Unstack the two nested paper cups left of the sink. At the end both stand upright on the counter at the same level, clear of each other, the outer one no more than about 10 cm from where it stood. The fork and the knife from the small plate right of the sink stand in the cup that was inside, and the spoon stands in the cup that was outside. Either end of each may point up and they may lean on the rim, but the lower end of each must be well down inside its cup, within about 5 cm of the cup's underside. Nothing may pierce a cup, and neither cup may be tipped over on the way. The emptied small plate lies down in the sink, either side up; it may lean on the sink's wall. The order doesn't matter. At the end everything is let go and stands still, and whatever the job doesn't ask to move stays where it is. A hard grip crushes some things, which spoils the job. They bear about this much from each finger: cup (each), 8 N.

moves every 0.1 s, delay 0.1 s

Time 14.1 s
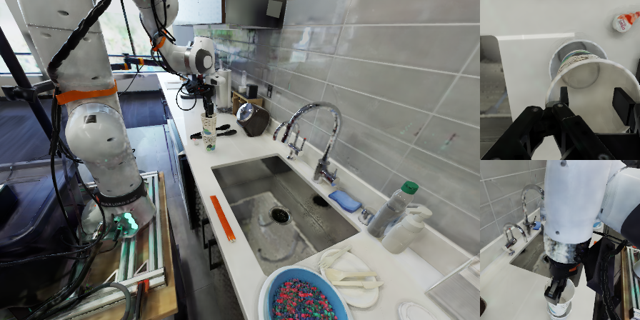C534 R460595479502600500464500593051e423476377

R497477497499498503500
R497484498499498503500
R496488498499498503500
R496490499500498503500
R496490499500498503500
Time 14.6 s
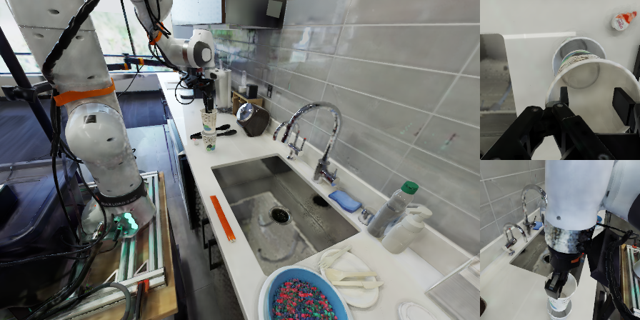C534 R460592478503600500464501593051e420475375

R496490499500498503500
R498490499
R498492499
R499496500
hold
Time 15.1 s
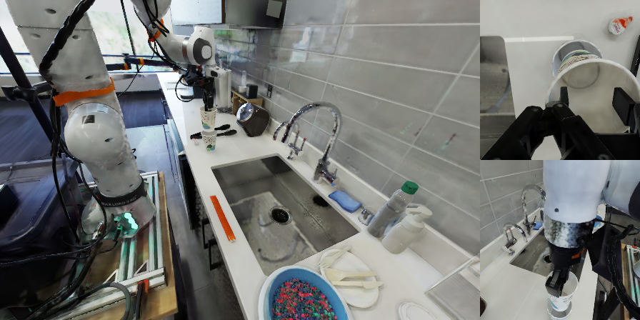C534 R459589478500600500463500593051e419474375

hold
hold
hold
hold
hold
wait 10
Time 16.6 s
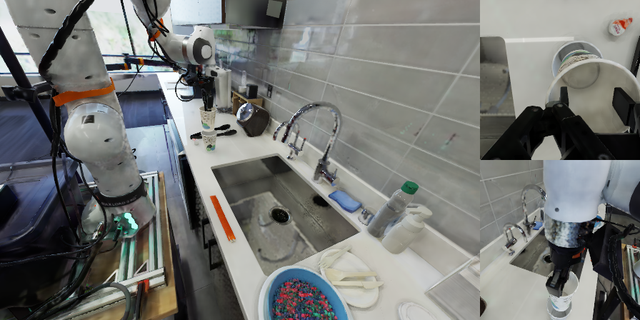C534 R459589478500600500463500593051e420475375

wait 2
R509499503
R517499506
R531499510
R543499515
R536500514
R539501515
R540502516
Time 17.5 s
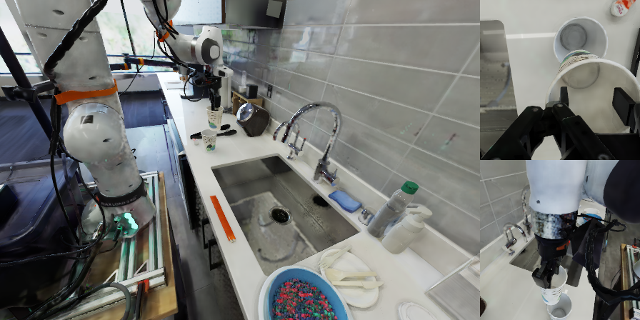C534 R470589481500600501464499593051e426476378

R544500516
R543511516
R540522515
R534529514
R525538512
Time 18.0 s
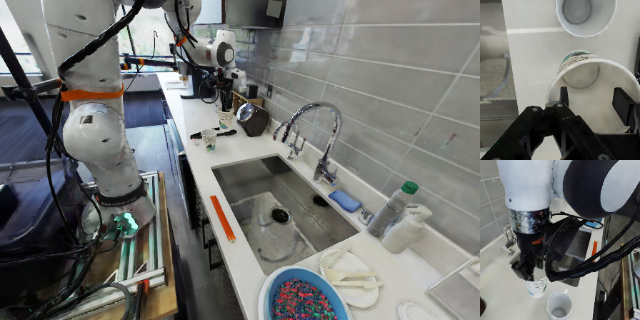C534 R483593485499600500464499593051e437481382

R517543511
R511539510
R508539509
R507535509
R506527508
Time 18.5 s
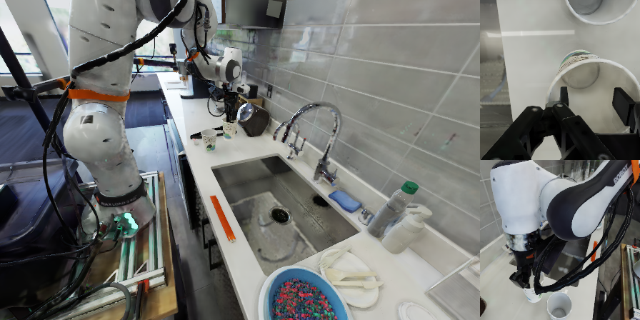C534 R487608486497600500462499592051e446486387

R506524507
R506521507500501497500
R506518507500501497500
R505516507500501497500
R505513507500500497500
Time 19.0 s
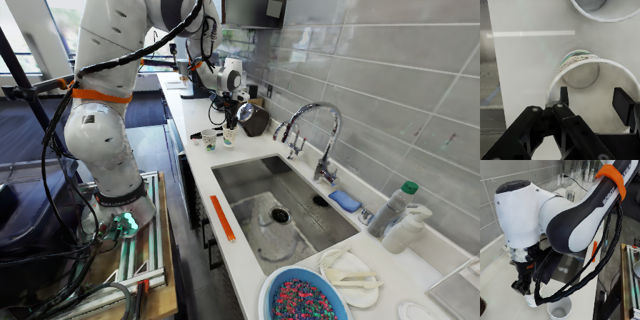C534 R487617486497600500462499593051e450490390

R506512506500500497500
R506508506500501497500
R506508506500501497500
R505508506500501497500
R505510506500501497500
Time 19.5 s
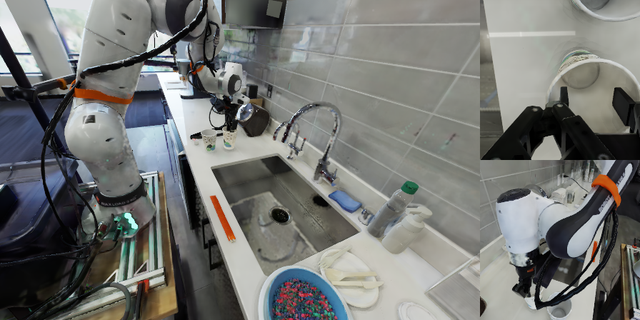C534 R488620486497600499462500592051e451492392

R505508506500501497500
R505506506500501497500
R505503506501501497500
R505501506501501496500
R505502505500501496500
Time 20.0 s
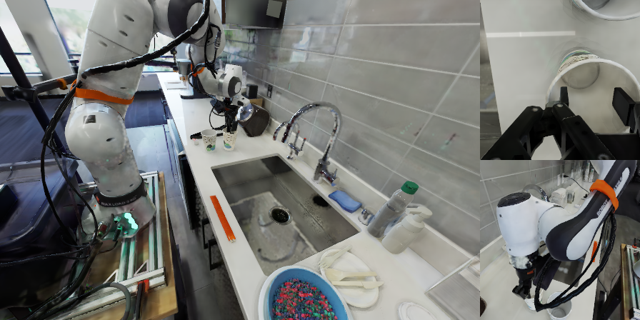C534 R488622487497600500462499593051e452492392

R504502504500500497500
R502501504
R502501503
R502501502
R502501501
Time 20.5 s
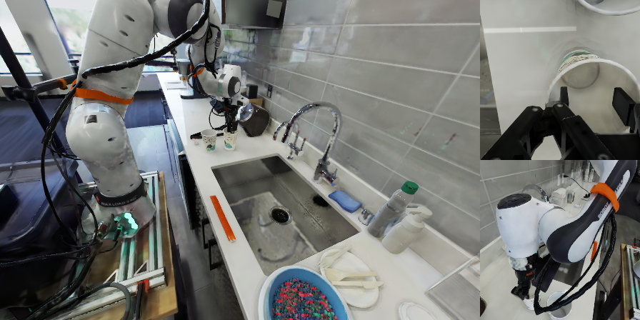C534 R489622488500600500462500593051e452493393

hold
hold
hold
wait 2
R499500499500500500478
R499501499500500500478
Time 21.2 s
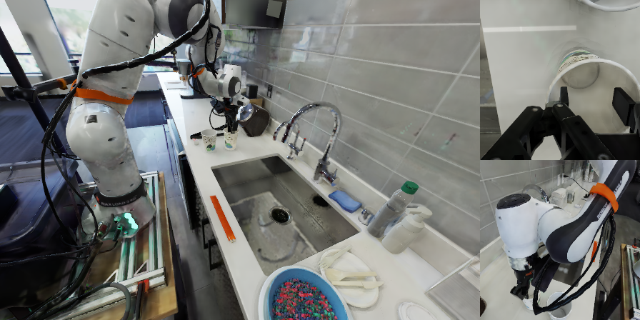C534 R489622488500600500462500593049e452493393

R499500499500500500481
R500499500500500500491
R500498500
R500500500
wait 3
R500491500
R500481500
R500464498
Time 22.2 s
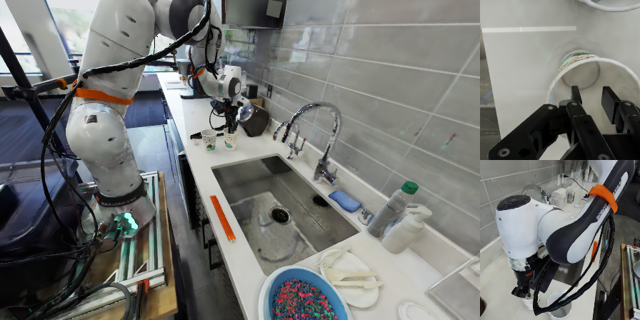C534 R489622488500600500462500593029e451492393

R499449495
R500450479
R502456464499499501500
R504466451
R504479441499498500500
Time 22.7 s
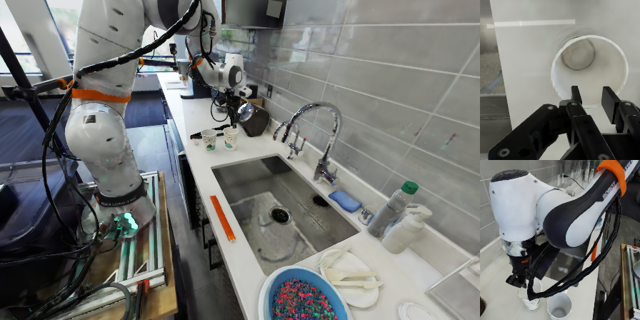C534 R494609486502600502463499593029e447487388

R502486437
R501490438
R498492452
R499492453501498499500
R500491452
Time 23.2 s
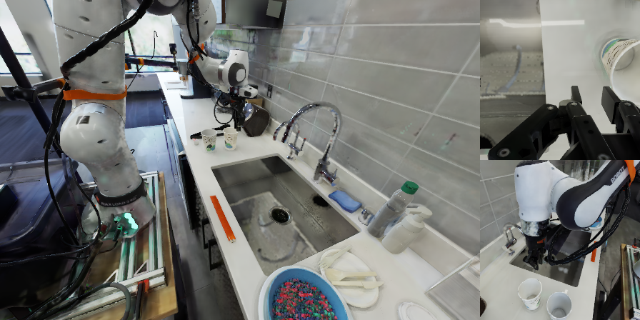C534 R498606468503600500462501593029e441481380

R502491447
R501491454
R502491453501498498500
R502492452502498498500
R503493448502498498500
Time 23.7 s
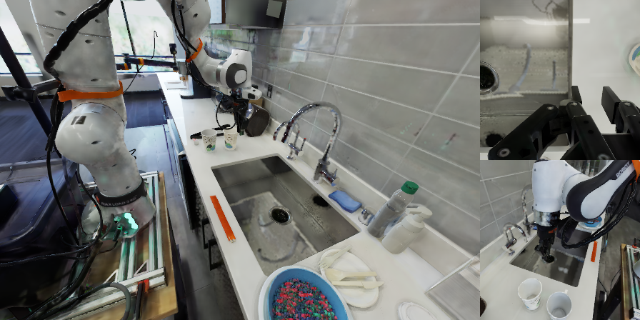C534 R502605454505600501461501592029e434477374

R501493455
R502494454
R503494453501498499500
R505495449502498498500
R503495457
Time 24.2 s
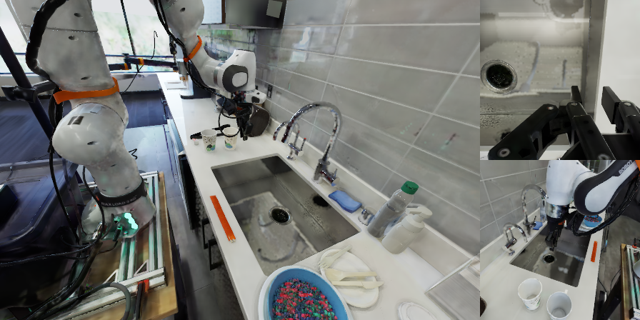C534 R507604439506600502461501592029e428475370

R503496456
R504497455
R506497451502498498500
R504497460
R504498458
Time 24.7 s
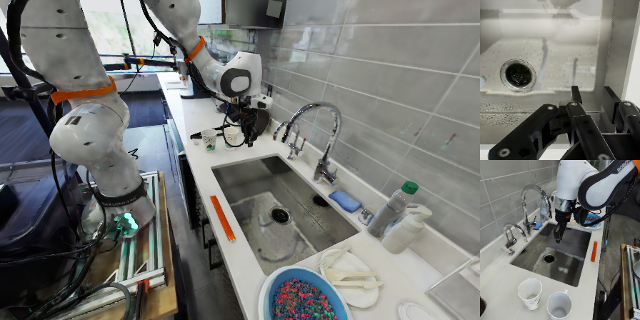C534 R512604424508600503460500592029e425474367

R504499457
R506500453502498498500
R504500461
R504501460502499498500
R505501460
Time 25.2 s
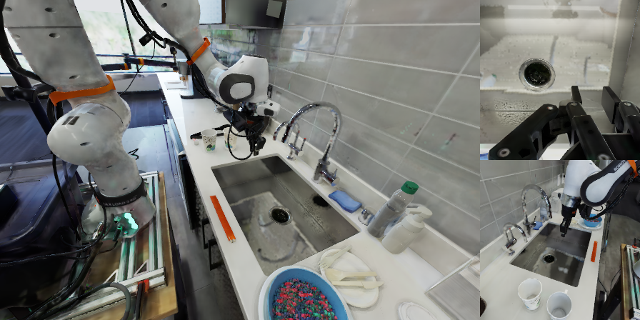C534 R517604410510599504459500591029e423473364

R507502455502498498500
R505501463502498498500
R506502462502498498500
R507502461502498498500
R510503457502498498500
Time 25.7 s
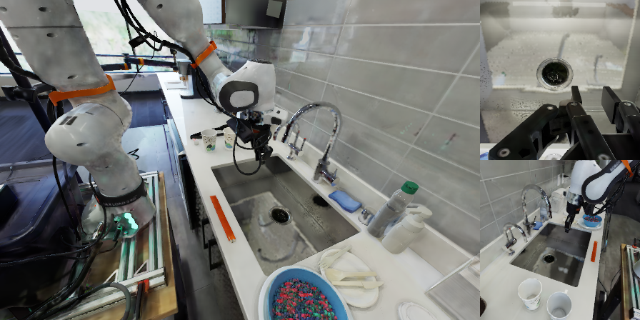C534 R523606396512599505459501591029e424473362

R507503465
R509505465
R512507466502498499500
R516510462502498498500
R514509469
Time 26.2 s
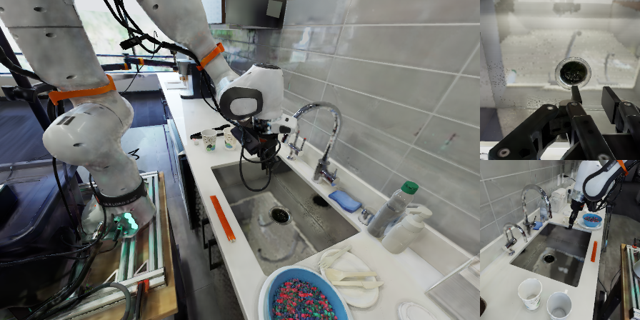C534 R528607382514599505458501591029e426473360

R517510468
R521510468502498499500
R527510465503498499500
R523509471503499499500
R525511471
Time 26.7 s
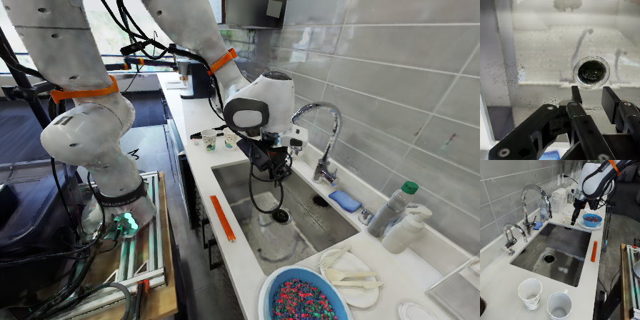C534 R535609369516599506457501591029e432474358

R527511471502498499500
R531512468502498498500
R526510473502498499500
R528512472502498499500
R530512472502498499500
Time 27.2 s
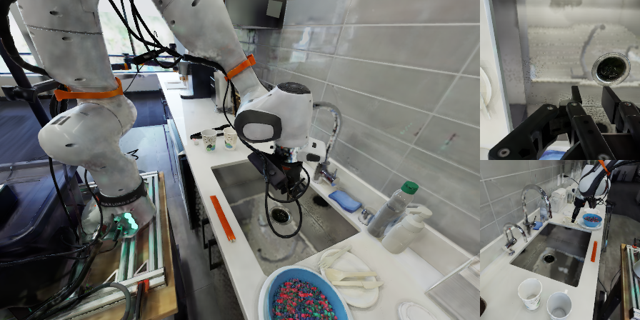C534 R543612358517598507457501590029e440477356

R534513469503498498500
R529511475502498498500
R530512474502498499500
R532512474502498499500
R536513471503498498500
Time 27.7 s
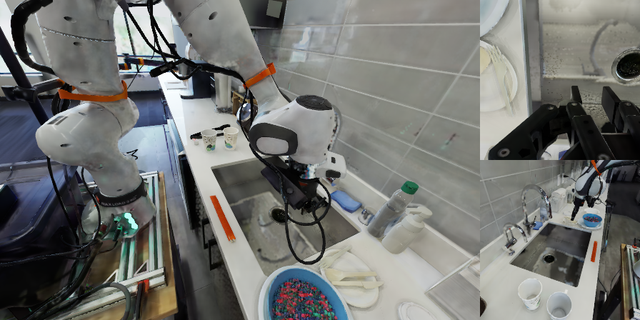C534 R553615348519598507456502590029e449481354

R529511477503499499500
R530512476503499499500
R531512475504498499500
R532511476504498499500
R532511475504498499500
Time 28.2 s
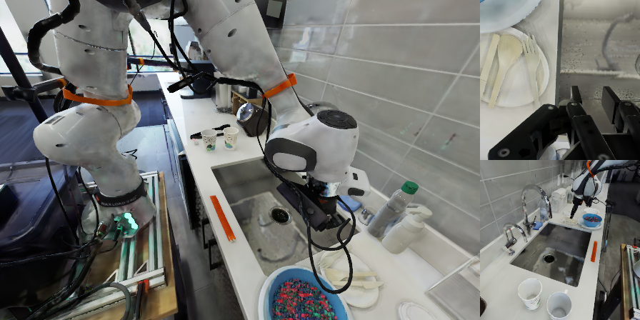C534 R564619337522597507456503590029e458487351

R530511478504498500500
R527510483504498500500
R520507491505498500500
R517506493505498500500
R514504495505498500500
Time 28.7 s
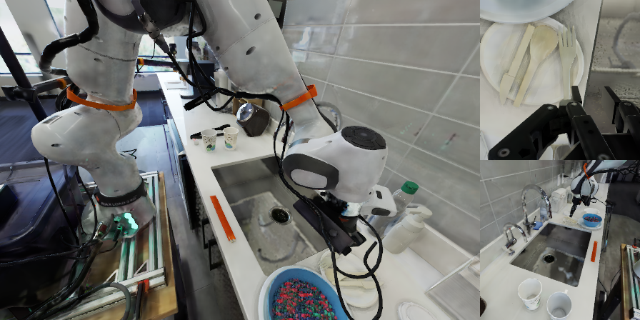C534 R572622329522597508456503590029e465492347

R513503496504498500500
R512503497504498500500
R510503498504498500500
R509503498504498500500
R508502497504498500500
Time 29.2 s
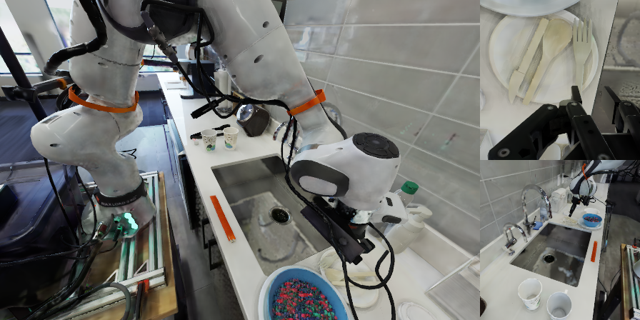C534 R576623326523597508455503589029e468495346

R508502497505498500500
R507501499505498500500
R505501501505498500500
R503500503504498500500
R502500505504498500500
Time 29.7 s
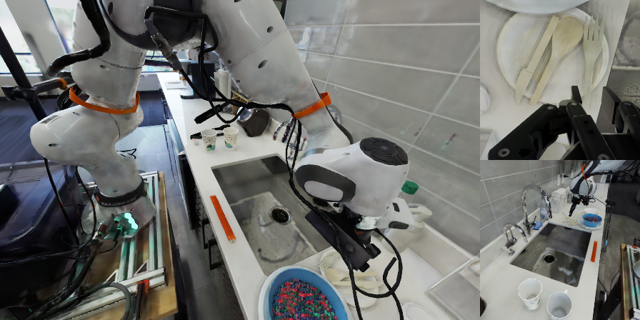C534 R578624324523597508455503589029e469496345

R501499506504498500500
R501499505504499500500
R501499503504499500500
hold
hold
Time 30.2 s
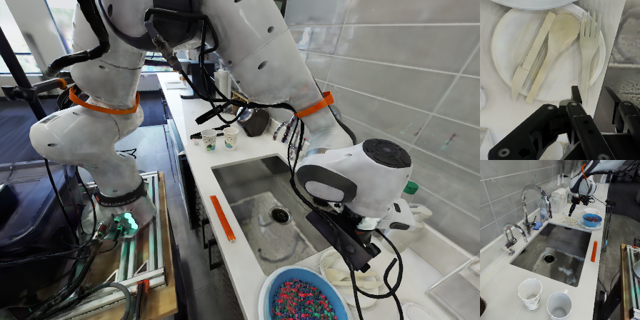C534 R578624325522597512454500589029e469497344

hold
hold
hold
hold
hold
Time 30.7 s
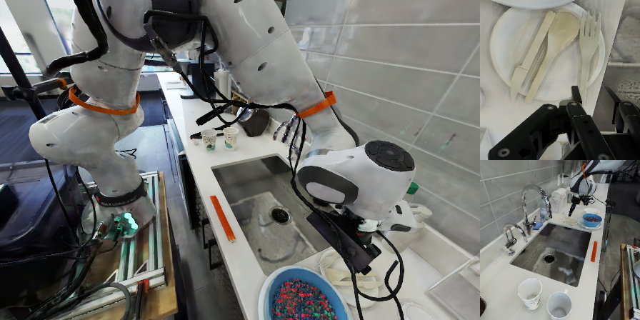C534 R578624325522597513454499589029e469497343

hold
R499508501499500500489
R499517503499500500489
R499526504499500500492
R500529504
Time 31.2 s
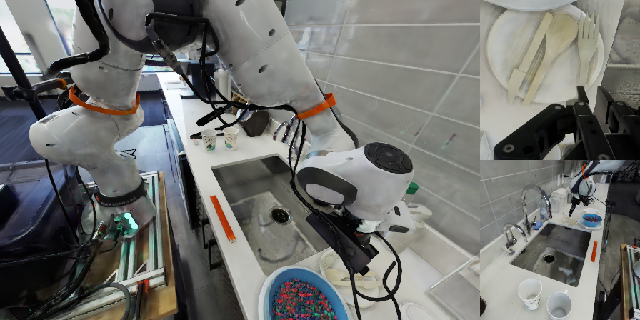C534 R578627326521597513453498588018e470498343

R502526503
R503522501
R504518499
R504514498
R504512498
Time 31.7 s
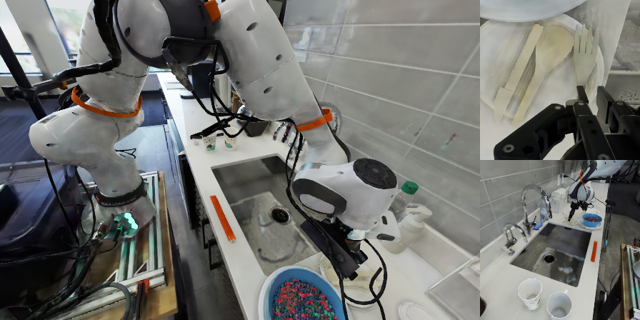C534 R577636327520597513453498588018e474502343

R504508498
R504508498
R504508498
R504509497
R504508497
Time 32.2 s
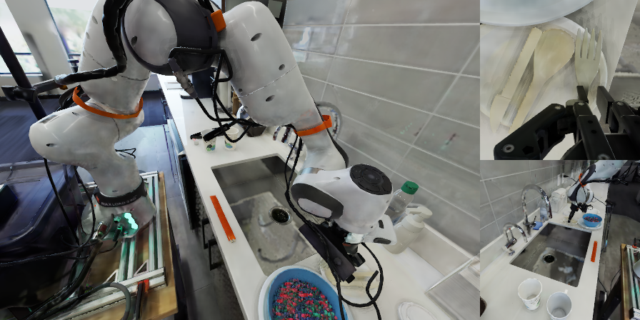C534 R577639327521597513453498588018e475504342

R503507498
R502506498
R502506498
R501506498
R501506499
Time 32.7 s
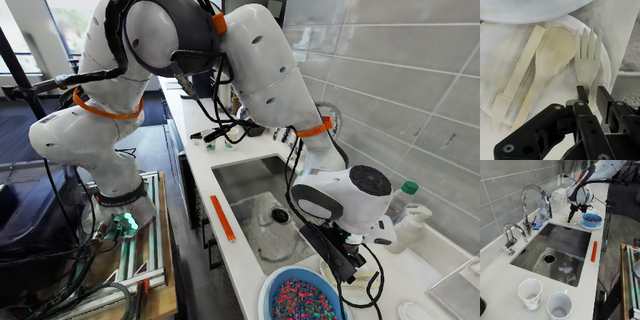C534 R578639327522597512453499589018e475504342

R499505499
R499505499
R498505500
R498505500
R498498500
R498491500
R498487500
R498483500
R497483500
R497484500
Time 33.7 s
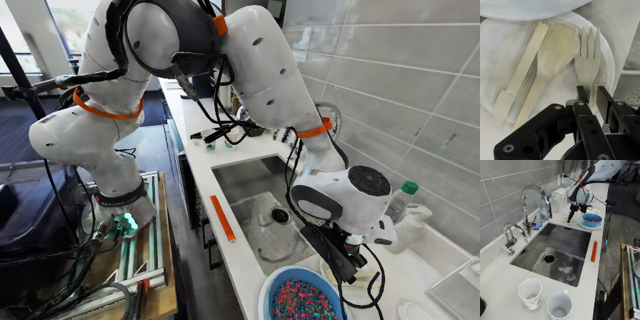C534 R579639327523597512454500589018e476504342

R496485500
R495485501
R495486501
R495486501
R494487501
R493491500
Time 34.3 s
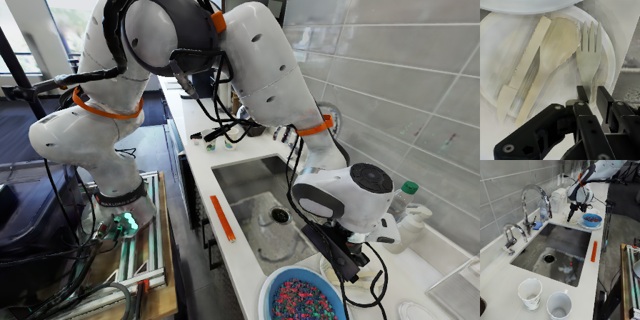C534 R580636327523596512453500588018e475503342

R493495500
R493500499
R495502500
R498503500
hold
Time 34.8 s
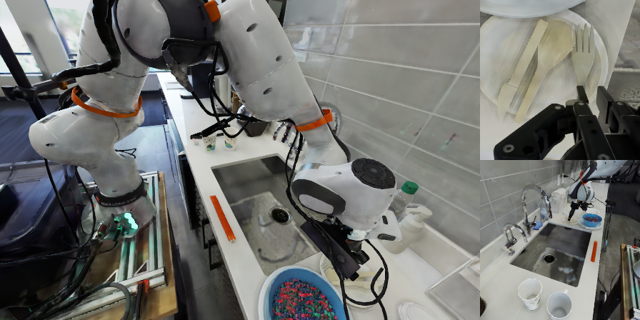C534 R577635327522597512453499588018e473501343

hold
R502500500
R502500500
R502500500
R502500499
R502500499
R502500499
R502500499
R502500499
R502500499
R502500500
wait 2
R504502498500498499500
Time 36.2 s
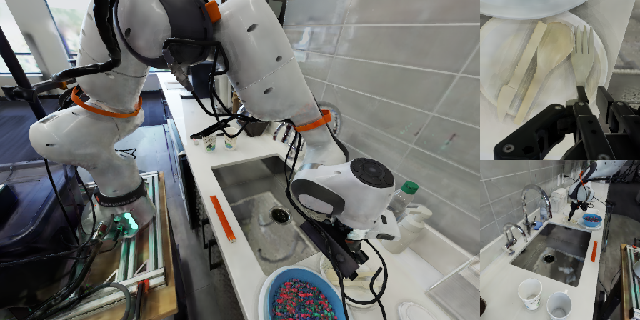C534 R578635327522597512453500588018e474502343

R506503496500496499500
R506506496500495500500
R507509496501494500500
R506513496501495500500
R505516496501496500500
R504515498502497500500
R504515499502497500500
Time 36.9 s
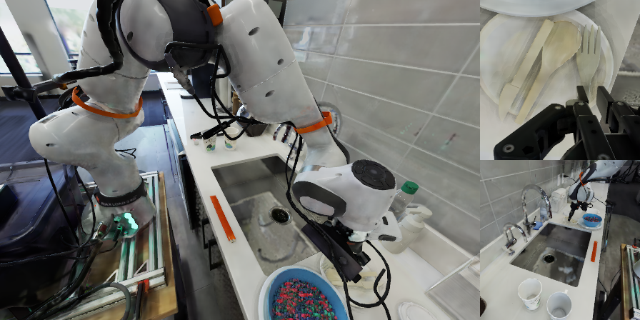C534 R578636326522597511451501587018e474503342

R505515499
R506513499
R506511499
R507508499
R507506499
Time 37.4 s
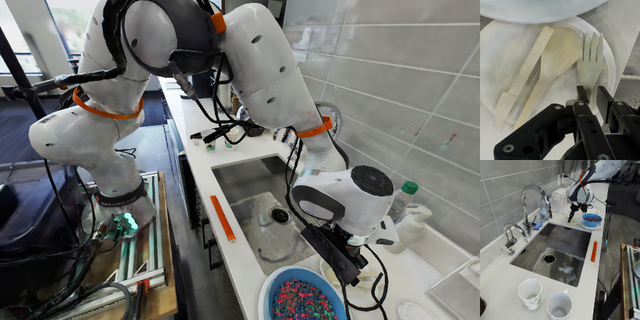C534 R578639326521597512450500587018e475504342

R506506500
R506506500
R505506499
R504505499
R503503500
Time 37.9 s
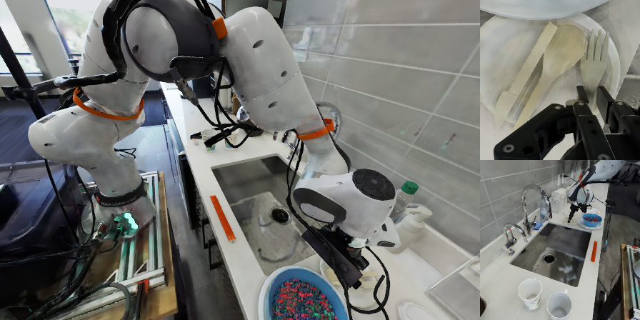C534 R579640325522597513449500586018e476505340

hold
R500499502
R499498502
R499498501
R499498500
